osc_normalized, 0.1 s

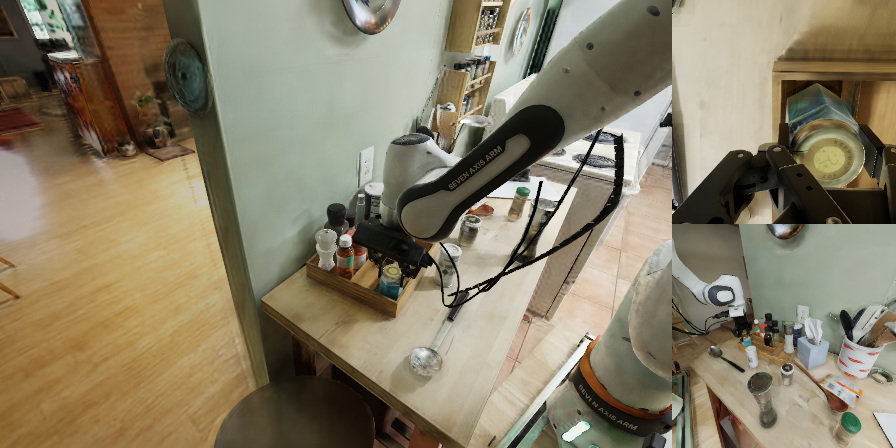R 417 119 79, 0 0 -100, 94 35 0, 52. Camera 37 566 629, 66 -49 -57, -59 -81 0

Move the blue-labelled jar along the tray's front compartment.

[0.001, 0.000, -0.014, 0.000, 0.000, 0.000, 0.72]
